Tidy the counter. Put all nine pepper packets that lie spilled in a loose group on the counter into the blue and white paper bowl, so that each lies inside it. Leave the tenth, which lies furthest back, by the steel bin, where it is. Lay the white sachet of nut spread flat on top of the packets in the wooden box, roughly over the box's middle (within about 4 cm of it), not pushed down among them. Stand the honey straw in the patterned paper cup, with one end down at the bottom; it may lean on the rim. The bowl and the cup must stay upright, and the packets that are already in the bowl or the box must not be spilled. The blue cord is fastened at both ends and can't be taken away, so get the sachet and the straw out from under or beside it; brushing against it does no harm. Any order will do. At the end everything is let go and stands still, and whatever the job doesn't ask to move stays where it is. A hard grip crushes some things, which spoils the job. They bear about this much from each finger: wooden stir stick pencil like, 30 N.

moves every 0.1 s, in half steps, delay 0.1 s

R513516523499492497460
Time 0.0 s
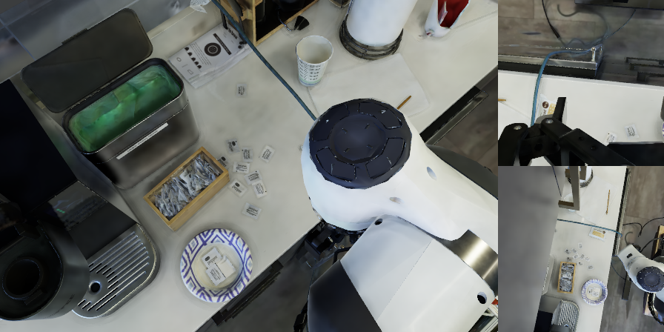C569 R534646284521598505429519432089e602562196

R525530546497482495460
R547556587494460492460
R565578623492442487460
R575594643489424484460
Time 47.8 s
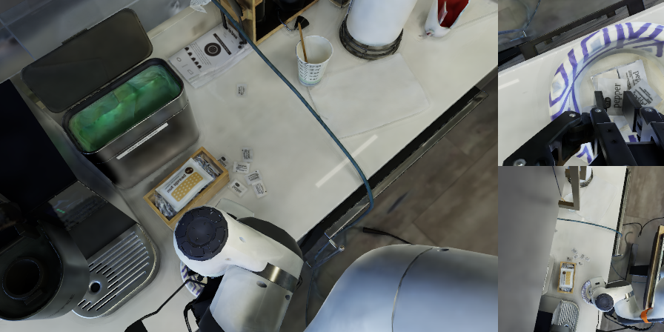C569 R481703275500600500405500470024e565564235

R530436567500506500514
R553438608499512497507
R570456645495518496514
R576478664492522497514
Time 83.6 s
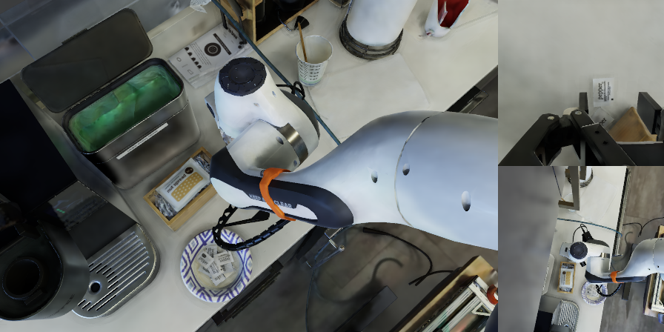C569 R492702332499600501481501402052e563574257

R484552503496492499500
R487532502498494499500
R489516501
R489508501
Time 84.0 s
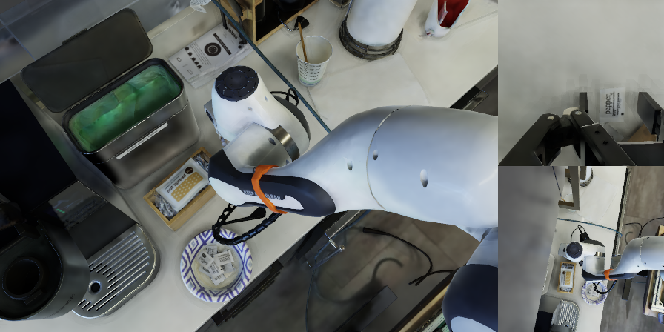C569 R491710332501600499482499402052e560578261

R489504501
R490504499
R490504499
R493504496
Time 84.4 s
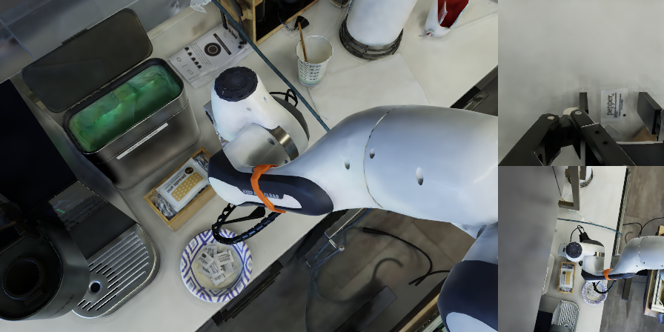C569 R491710333501600499482499402052e559579262

R496502492
R496500492
R496500492
R496500492
R496500492
R498500493
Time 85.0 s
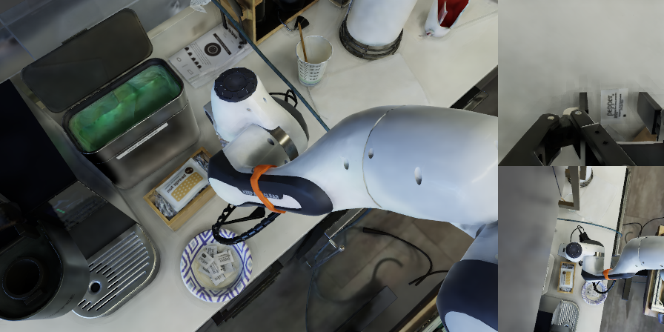C569 R491710332501600499483500401052e559579262

R500500494
R502500494
R501498496
R501496496
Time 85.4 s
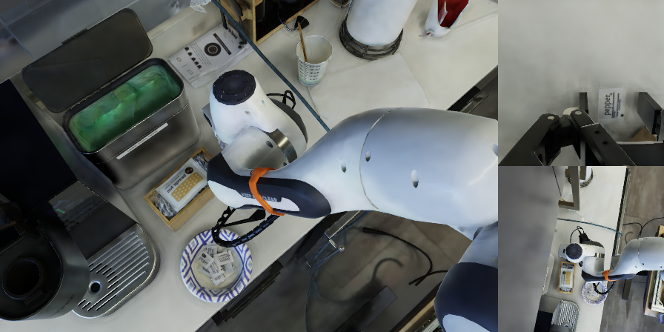C569 R491711332501600500485500401052e559579262

R501496498
R501496498
R501496498
R499496497
R499496497
R501496498
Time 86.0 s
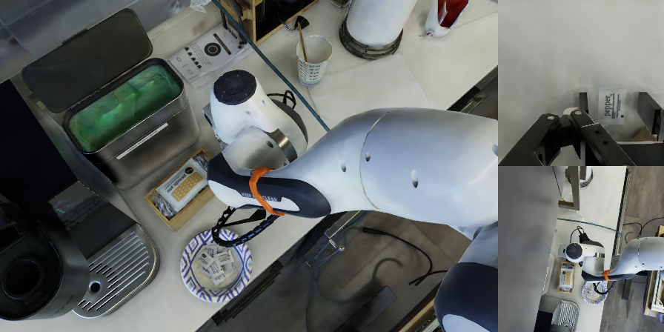C569 R491711332501600500484500401052e559579262

R501496498
hold
hold
hold
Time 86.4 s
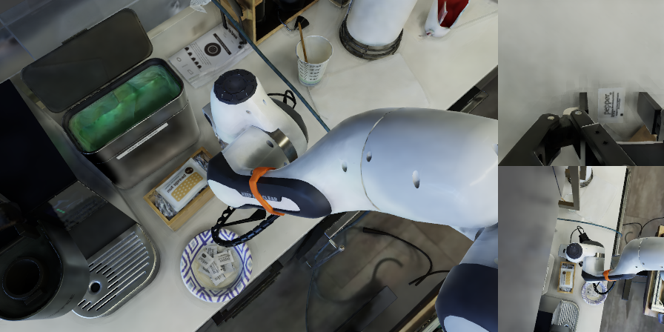C569 R491710332500600500484500401052e559578262

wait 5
R500502500
R500502500500500500460
R500502500500500500460
R500502500500500500460
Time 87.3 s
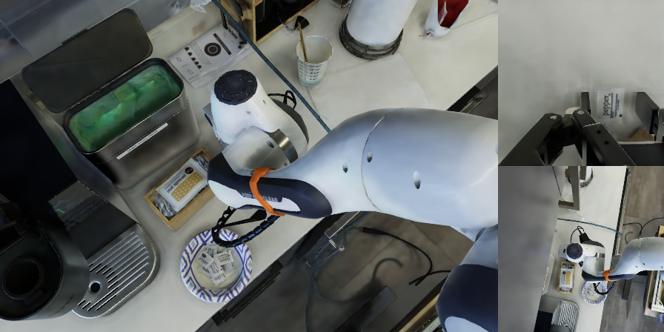C569 R491710332500600500484500401039e559578261

R500502500500500500462
R500504500500500500472
R500504500500500500476
R500476500500500500476
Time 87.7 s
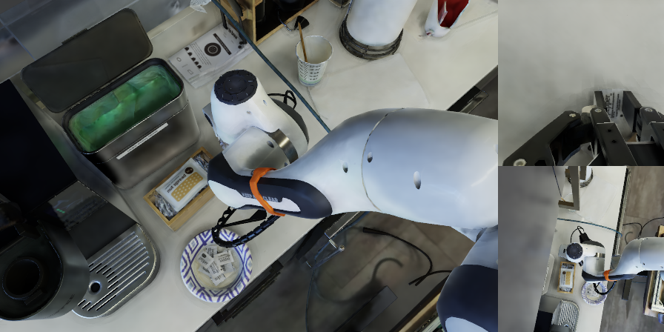C569 R491710332500600500484500401024e560577260

R500448500500500500476
R515410480
R531380458
R530402403
R523434356
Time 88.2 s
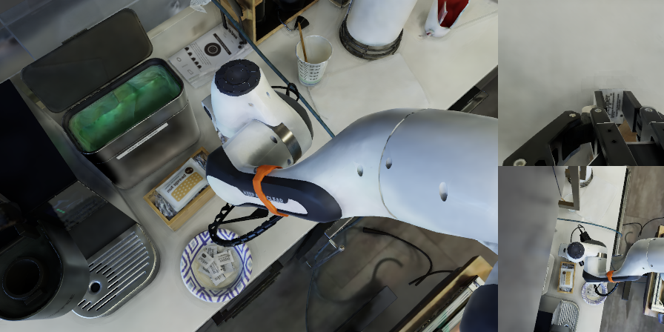C569 R491698329499600501484501401024e563573254

R502472324
R485492312
R468500317
R461500327
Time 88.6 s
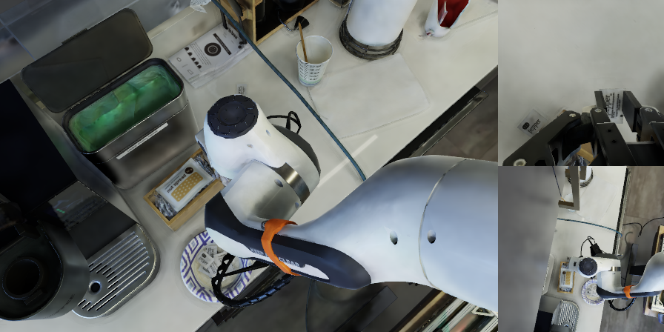C569 R489696303501600498487498401024e567566242

R461500344504506501490
R465498360504506501490
R470506387504506501490
R474514407504506501490
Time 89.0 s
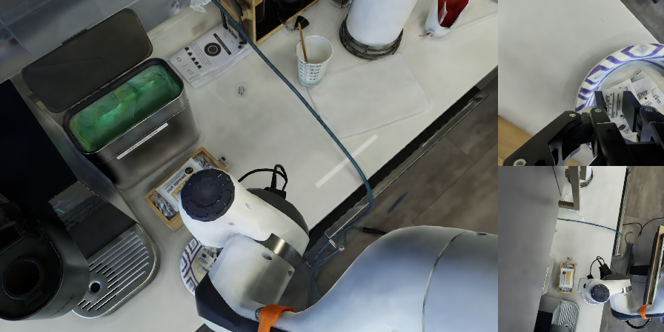C569 R483697279501600499487499401024e567563234

R482524441503506503490
R487530468503506503490
R493522489504506501490
R492514499
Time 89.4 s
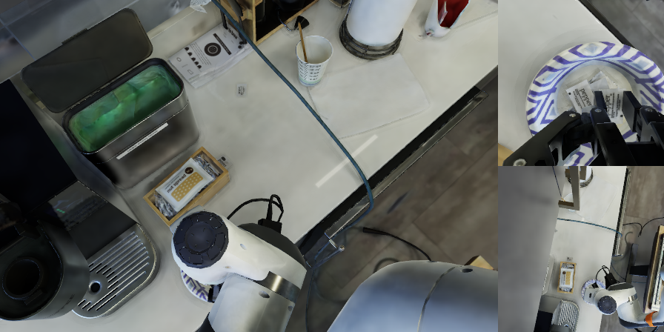C569 R482700271500600499486499401024e567563232

R488508504
R485506506
R485506506
R486506504
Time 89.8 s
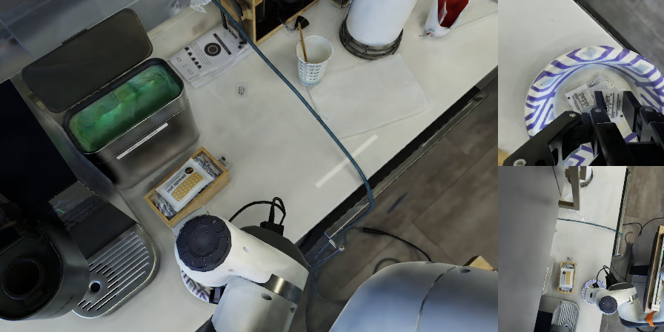C569 R482701271500600500485500401024e566563232

R489504503
R491502503
R494500504
R497498503
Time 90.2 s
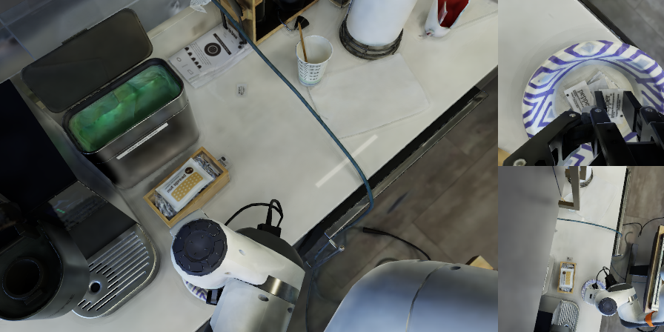C569 R481702271500600500484500401024e566563233

hold
hold
R504498501
R504498499
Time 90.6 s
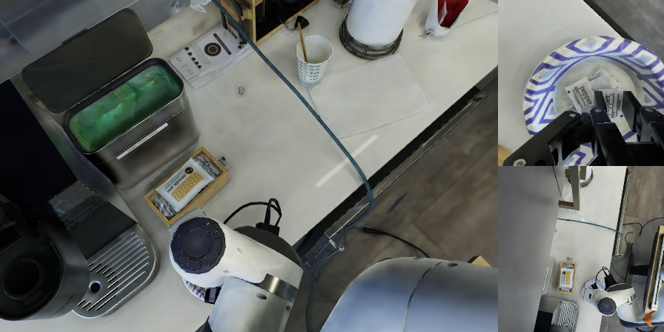C569 R480702271500600500484500401024e565564233

hold
hold
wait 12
R504476512500498500514
R509452522500498500514
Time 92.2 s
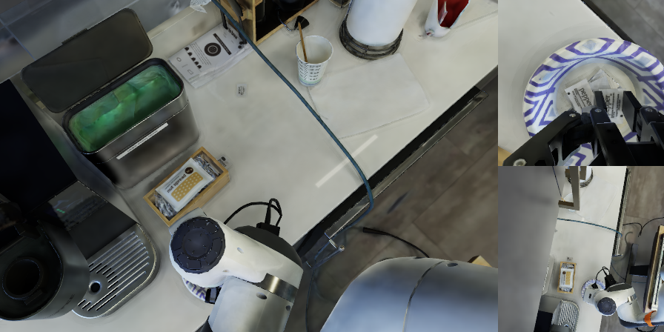C569 R481702271501600500484500401024e566563233

R528446568499484504514
R540450608497470509507
R554468640493450515527
R561486657492436516527
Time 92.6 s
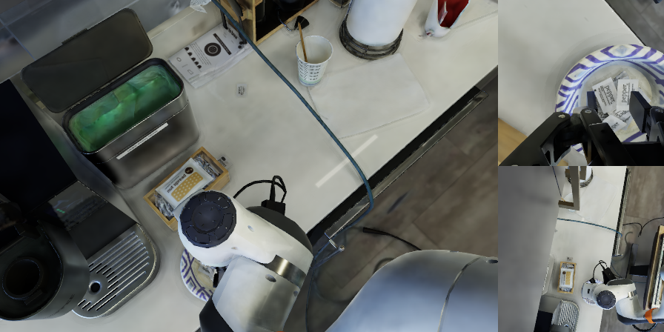C569 R486694284498600500497500400041e570562233

R561496659492424518523
R554502659491418520514
R529510661489416522500
R506516666489418522500
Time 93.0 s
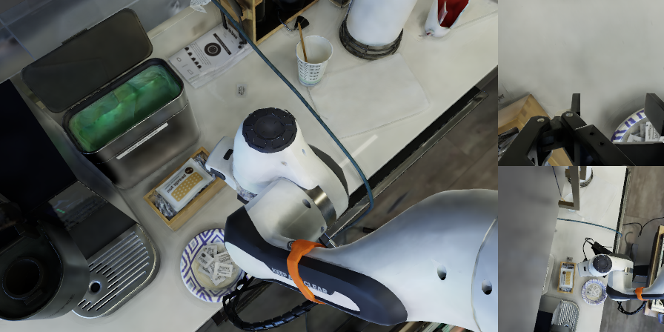C569 R498692308491599495536499407065e572563239

R448524656489428520500
R398532641490438518500
R367552609492460512500
R359570588493478508500
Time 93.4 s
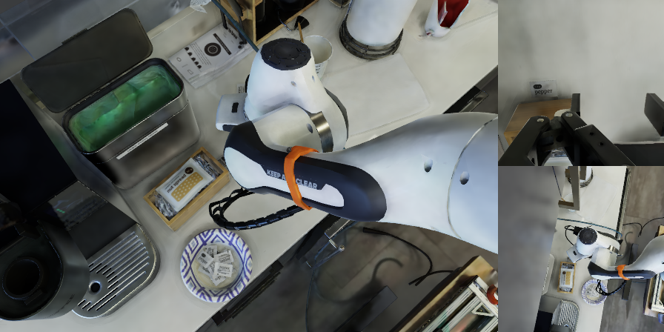C569 R493692328486598489564500423065e568570253

R387590561494490504500
R418600544495494503500
R452590530
R470574526
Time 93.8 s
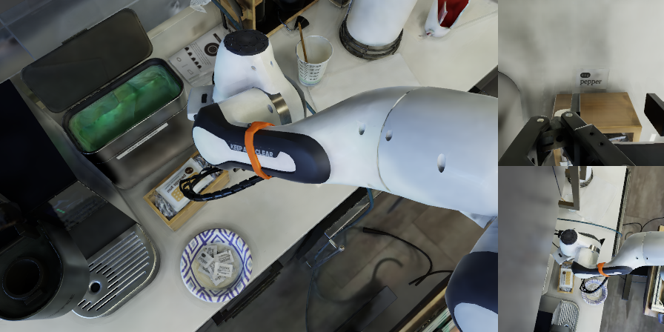C569 R481702333485598485568499426065e561580264

R478554522
R481538519
R484530518
R484528516506500502500
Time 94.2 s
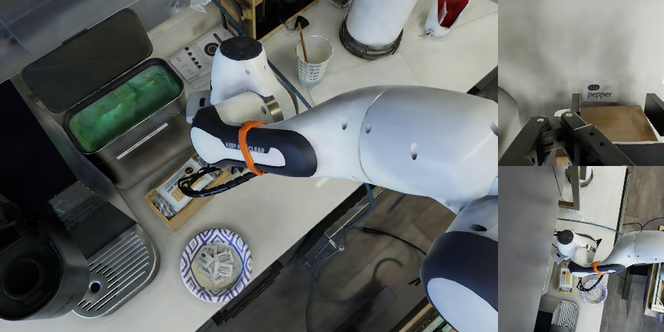C569 R480707334486597483568497426065e559584268

R484528516506500502500
R484528516506500502500
R485528512506500502500
R488526511506500502500
R488526511506500502500
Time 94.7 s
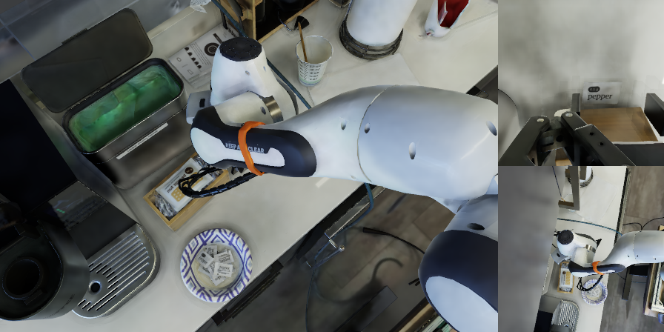C569 R480707334486598483568497427065e559584268

R488524511506500502500
R488524511506502502500
R488524511506502502500
R488524511506502502500
R488524511506502502500
R491522508
R496518505
R501510504
